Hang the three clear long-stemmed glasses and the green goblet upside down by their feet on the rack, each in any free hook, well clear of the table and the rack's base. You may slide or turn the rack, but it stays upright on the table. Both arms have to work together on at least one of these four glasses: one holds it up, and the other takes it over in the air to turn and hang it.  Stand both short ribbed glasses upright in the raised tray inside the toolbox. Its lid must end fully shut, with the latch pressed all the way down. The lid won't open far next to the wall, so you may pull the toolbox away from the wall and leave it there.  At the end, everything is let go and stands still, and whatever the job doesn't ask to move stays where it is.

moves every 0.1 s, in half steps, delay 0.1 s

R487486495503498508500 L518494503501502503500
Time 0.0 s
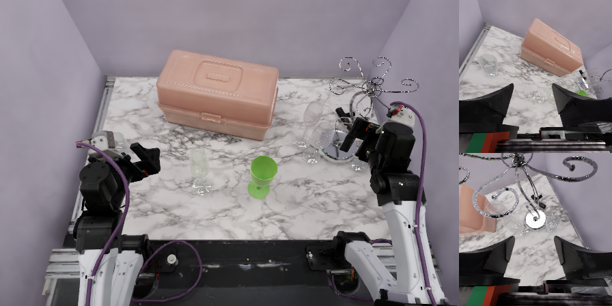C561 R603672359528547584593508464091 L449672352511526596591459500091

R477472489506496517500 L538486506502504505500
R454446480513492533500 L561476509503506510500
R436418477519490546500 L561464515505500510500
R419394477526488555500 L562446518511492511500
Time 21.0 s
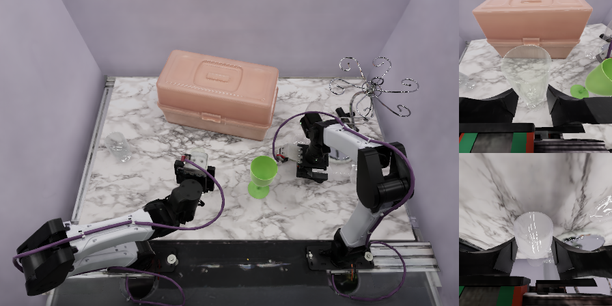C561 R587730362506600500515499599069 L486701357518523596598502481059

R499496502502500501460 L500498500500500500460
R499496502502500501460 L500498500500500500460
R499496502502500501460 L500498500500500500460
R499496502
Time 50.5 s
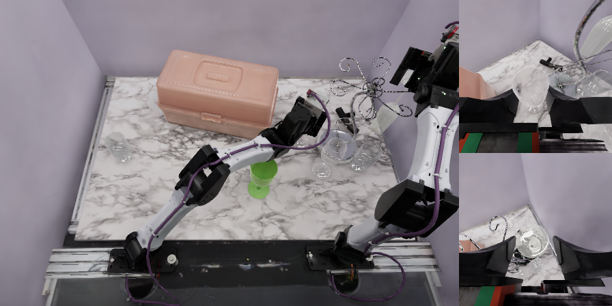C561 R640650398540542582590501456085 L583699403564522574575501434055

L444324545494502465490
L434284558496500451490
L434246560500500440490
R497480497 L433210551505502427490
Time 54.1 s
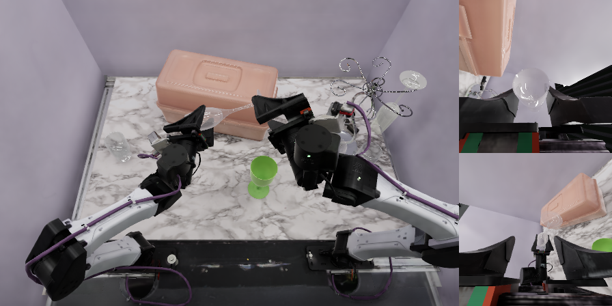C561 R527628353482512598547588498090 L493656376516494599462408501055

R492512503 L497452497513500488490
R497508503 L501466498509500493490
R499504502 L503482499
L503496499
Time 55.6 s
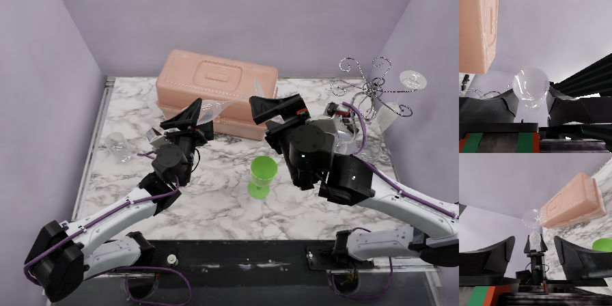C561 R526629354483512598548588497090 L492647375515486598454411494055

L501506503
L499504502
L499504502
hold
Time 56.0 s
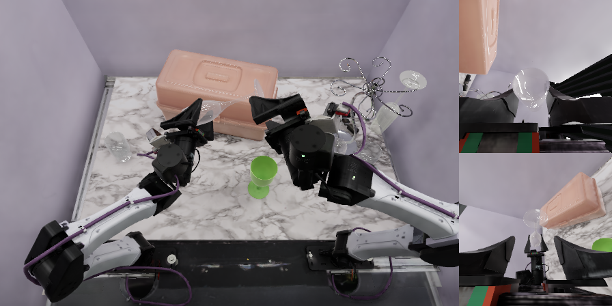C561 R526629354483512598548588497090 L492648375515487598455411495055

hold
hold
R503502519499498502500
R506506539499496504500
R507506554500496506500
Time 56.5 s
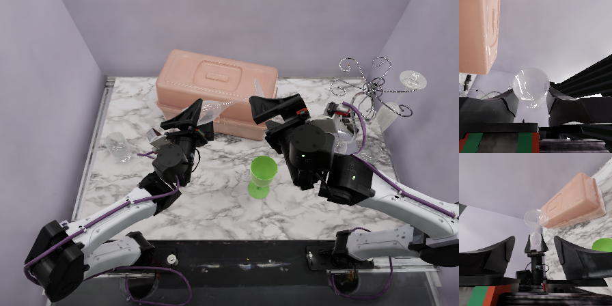C561 R526629355483513598547588497090 L492648375515487598455411495055

R500506556500496506500
R488502542500492504500
R483498526500492504500
R486494520503492503500
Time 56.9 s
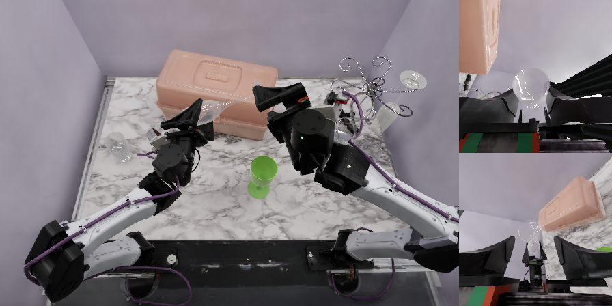C561 R528632363484514598546588494090 L492648375515487598455411495055

R491488518505494504500
R494486521505496504500
R494488521
R492490520
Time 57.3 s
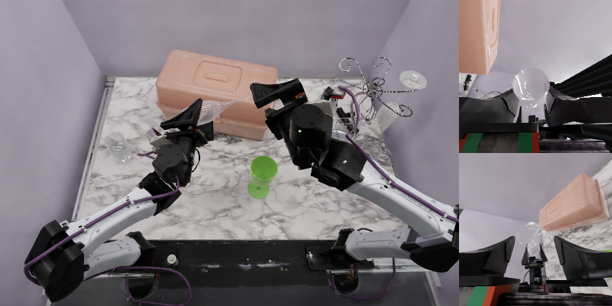C561 R527632366482515597546589495090 L492648375515487598455411495055

R492486520
R495482519504498506500
R497476514506500507500
R499474508506500507500
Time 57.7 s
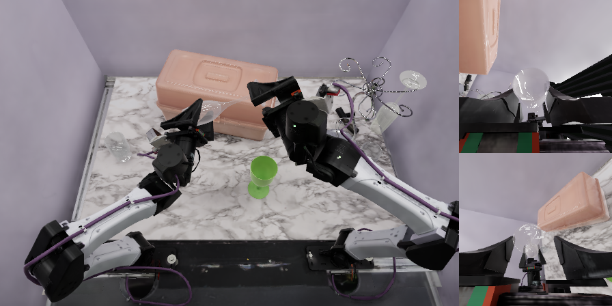C561 R526634369481516597547588494090 L492648375515487598455411495055

R501472503506500507490
R503470503506500507490
R504470501506500507493
R504474501505500504500
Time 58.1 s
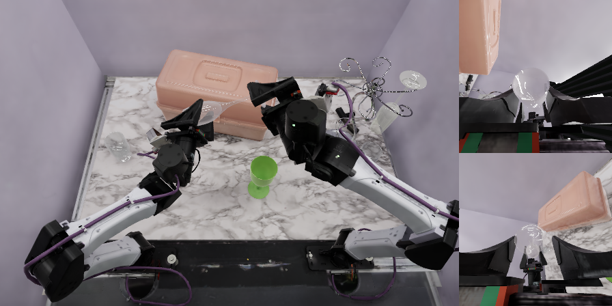C561 R525634370481516597547588495081 L492648375516487598456410495055

R504474501505500504500
R504478501505500504500
R502486501503500503460
R500494500501500503460
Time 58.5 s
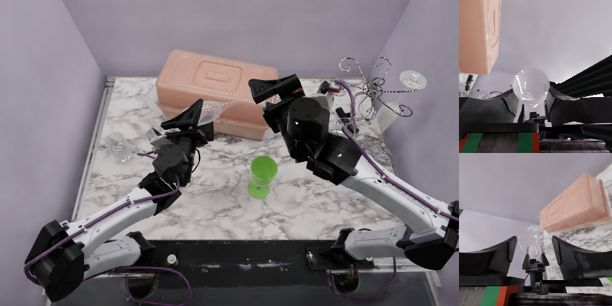C561 R526632370481514597546589496075 L492648375516487598456410495055

R498496499501500503460
R498496499501500503460
R498496499501500503460
R498496499501500503460
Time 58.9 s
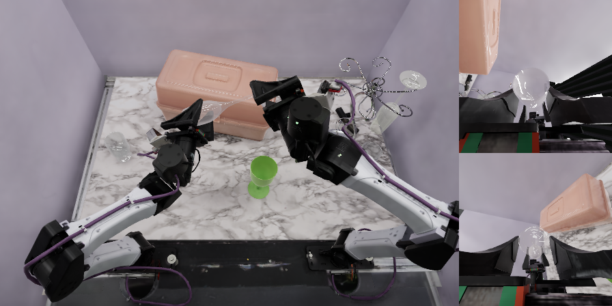C561 R526632370481514597546589496068 L492648375515487598456411495055

R498496499
R500496500
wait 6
L501500498500500500537
L501500498500500500537
L500500500500500500535
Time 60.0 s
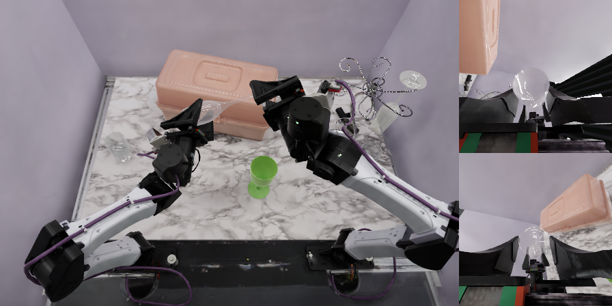C561 R526631370481513597546589497068 L492647375515486598455411494072

L501508503
L501512503496500505500
L502512501496500505500
L502512501496500505500
L502512501496500505500
L501512503496500505500
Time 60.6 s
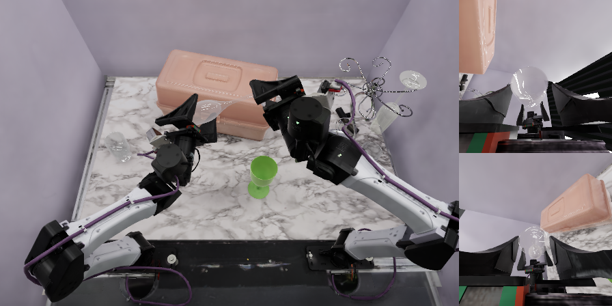C561 R526631370481513597545589497068 L492646375515485598454412494091

L501510503
L502508501
L502506477
L503504454
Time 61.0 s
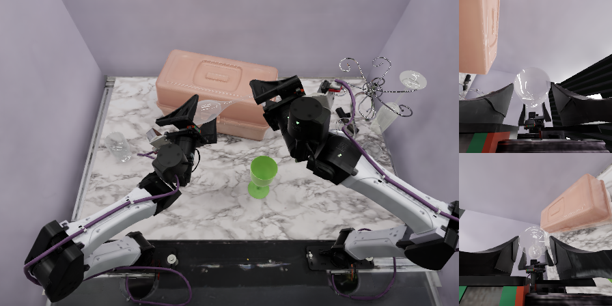C561 R526631370481513597545589497068 L492648375515487598455411495091

L506508414501500503500
L509524390501498509500
L534546423503498531500
L556558468506496552500
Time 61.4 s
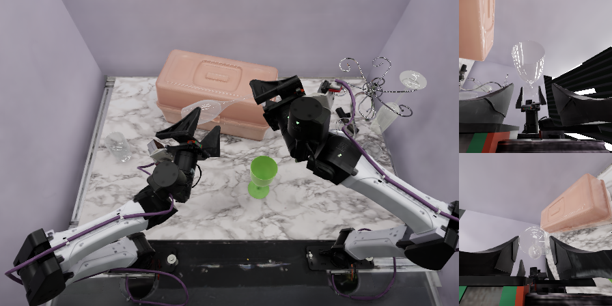C561 R526631370481513597545589497068 L495645360521483596452412495091

R513502510499504491490 L575558506511496565500
R527502519500510485490 L594564513513502572500
R554496536499518474490 L600544503518508569500
R573492548498526463490 L600520496523512563500
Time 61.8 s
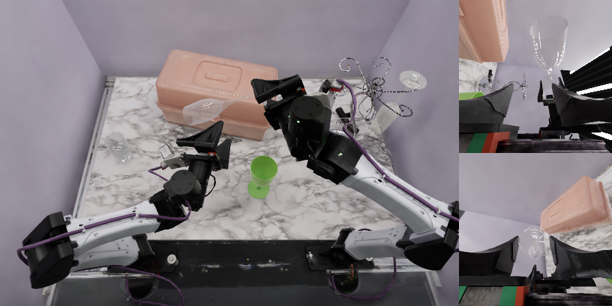C561 R527631371483513598546589496068 L507657359525489596481402494091

R591484553494530455490 L605496494527516558500
R600480552494532450490 L614496495527518558500
R607482551489532446490 L615504496526518560500
R610486549486532443490 L616510494527518562500
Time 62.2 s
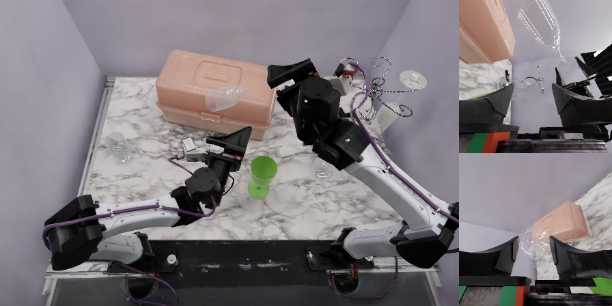C561 R540628380499515599558581489068 L522661359534491594511402486091

R610490549482530441490 L616514494526520564500
R608496549478530442490 L616516494526520564500
R605504550476528441490 L616520494526520564500
R602508553473528442490 L617530492525520568500
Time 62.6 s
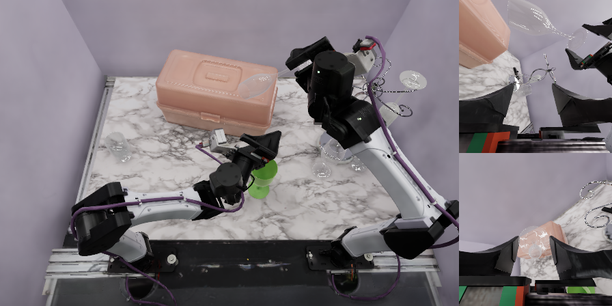C561 R555624389518517597571566475068 L539664360543492590537410475091

R595520559471528443490 L615546491523520572500
R591526564469528443490 L612552493523518573500
R583538569468528444490 L610560494523518573500
R577548573465528446490 L608566493523518573500
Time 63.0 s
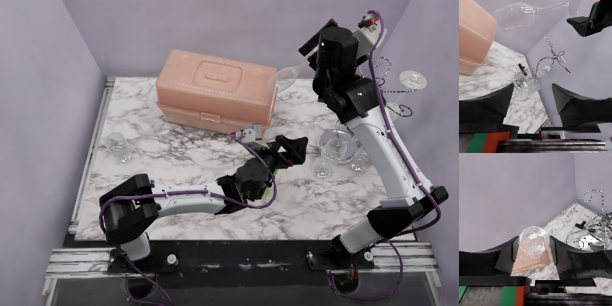C561 R569625401536520591578546459068 L555669360551498586559428463091

R568556574467526448490 L602576491523520573500
R559560575468526451490 L598582491523520573500
R548554564471522459490 L594590492523520573500
R539540554479520466490 L590598490523520572500
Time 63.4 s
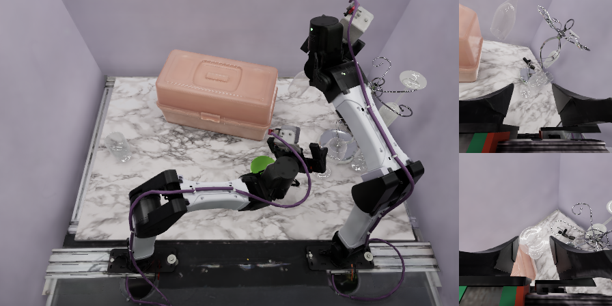C561 R577636414551524583580522444068 L570679360556507582575453453091

R530514529488514476490 L582608489524520570500
R526494506494510483490 L575618489524520570500
R522480494498508488490 L560606489522518560500
R519476490499508491490 L549590491519516550500
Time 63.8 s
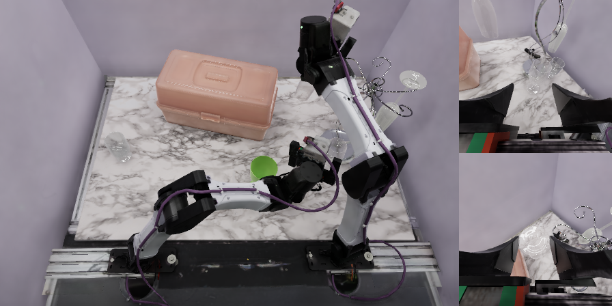C561 R579643421556525579579510440068 L581695359559518579581484443091

R519478490499506491490 L529556492513512533500
R518482492498506493490 L519524495510508519500
R516492493497506492490 L513506494505506509500
R511494494498504495490 L513500494506506502500
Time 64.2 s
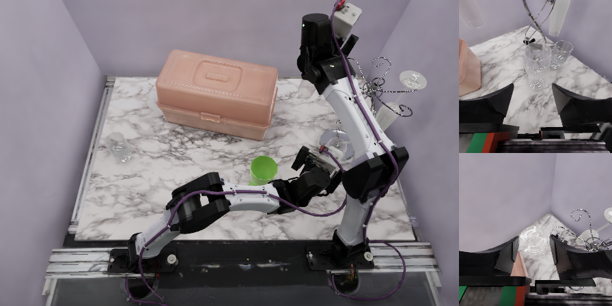C561 R581640420558523578579509439068 L584704359559525577580501439091

R504502495 L511502494
R501508498 L511504494
R498508499 L511504494
R498508499 L510502495
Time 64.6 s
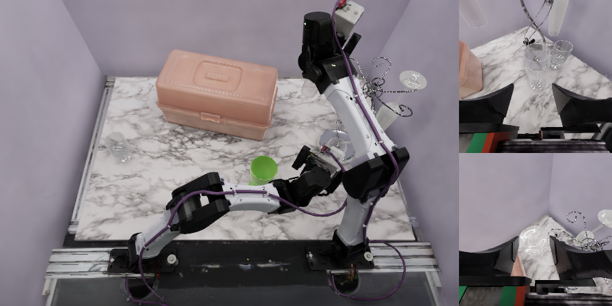C561 R582639420560522577578508437068 L584704359559525577579503438091

R497508501 L508500497
R497508501 L504494500
R497508501 L504490501
R497506501 L501492503
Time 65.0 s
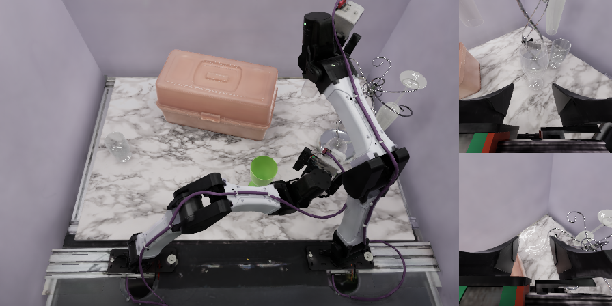C561 R582639420560522577578507437068 L585705358560524576578503437091

R497506501 L499496502
R497506501
R497506501
R497506501
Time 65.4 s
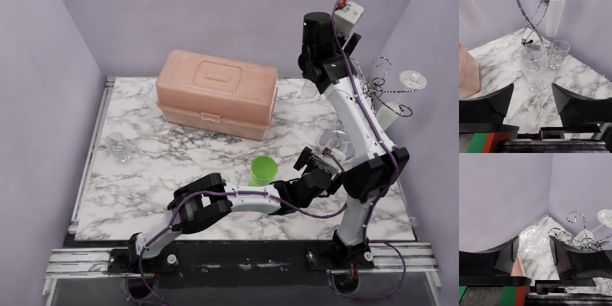C561 R582639420560522577578507437068 L586704358560523576578503437091

R497506501
R497506501
hold
hold
hold
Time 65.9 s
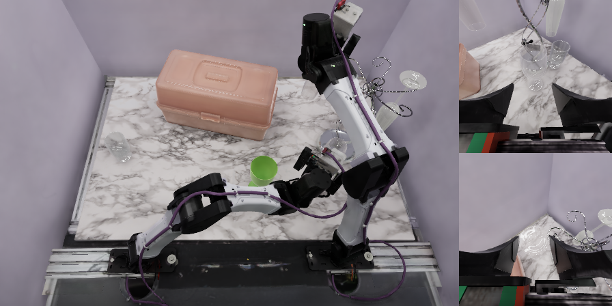C561 R582640420560523577578506437068 L586704358560523576578503437091

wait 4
R516504491502502501490 L510502513
R533512481502504501490 L523502524
R550510461502508501490 L535506537
R562482447507512503490 L539518543
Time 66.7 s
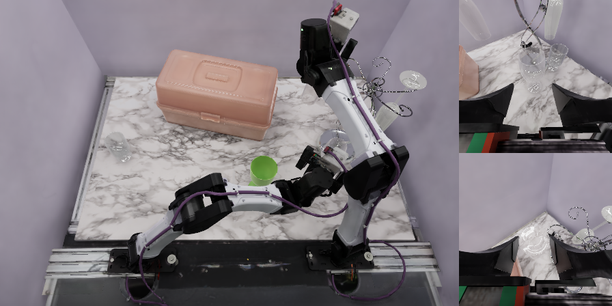C561 R583647419560526575578502437068 L589702359561521576578501437091

R561454438515514506490 L533534554496498509500
R556444438519514507490 L528538560496498511500
R553454448515514506490 L521536551496498511500
R553468458511514504490 L514532540496500511500
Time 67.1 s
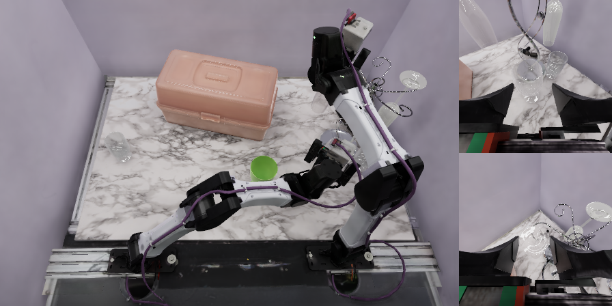C561 R591646412563526573575503434068 L596703366561520576578500437091

R555478474508516501490 L510530530498500510500
R554484483506516500490 L511526526498500510500
R552480494508516501490 L505524521499500508500
R549476502508514501490 L499524519499500508500
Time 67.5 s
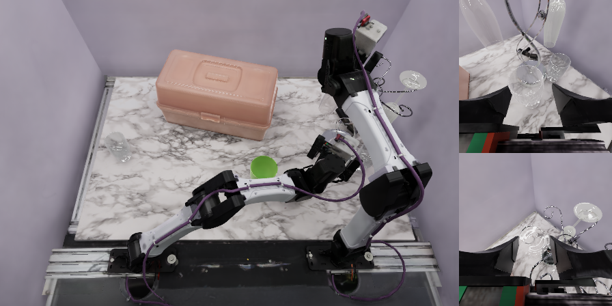C561 R598645409567526569571504430068 L599704369561521576578500437091

R541476512508512501490 L492522514497500507500
R534476522508510501490 L493520512497500507500
R522478532506508500490 L493520512497500507491
R512482535504504500490 L493518512499498508491
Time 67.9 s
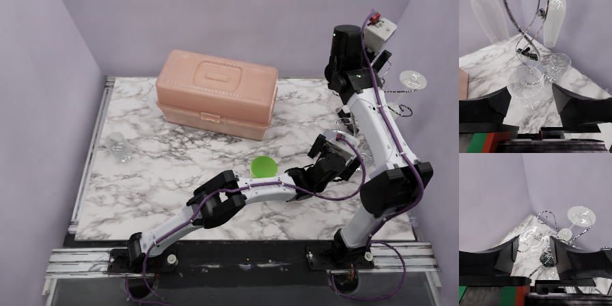C561 R604644410571525566567505426068 L599705370562522576578500437090

R507484533 L494516510500498506460
R502484527499502497490 L497512507500500504460
R499482525499500497490 L499508502499500502460
R492484525496500494490 L500508500499500502460
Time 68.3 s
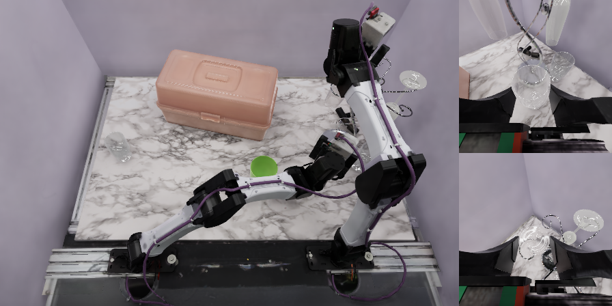C561 R604644416571525566567506426068 L598706371561523576578501437069

R489490522494498493490 L500508500499500502460
R488492521492498493490 L498508499499500502460
R486492518492498493490 L498508499
R481490516492496493490 L498506499
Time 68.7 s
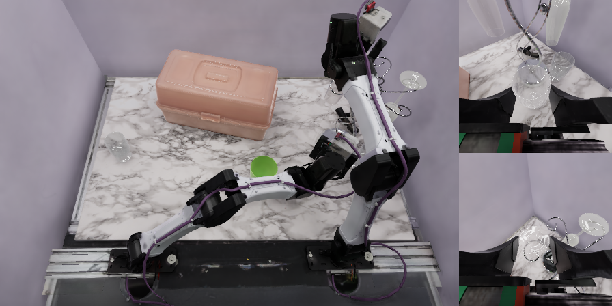C561 R603644419571525566567504426068 L598706371561523576578501437069

R476490512494496493490 L498506499
R474490507496496494490 L498508499
R474490496496496494490 L498506499
R476488491498496495490 L498506499
